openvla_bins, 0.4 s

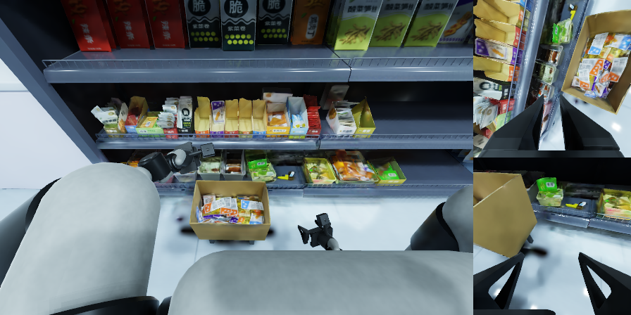R 327 308 826, -29 -24 93, 95 -19 25, 90. L -151 9 708, 28 8 96, 26 95 -16, 25. Base. Camera 625, -1 -70 -72

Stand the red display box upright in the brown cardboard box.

128 128 128 128 128 128 253 128 128 128 128 128 128 72 143 123 128
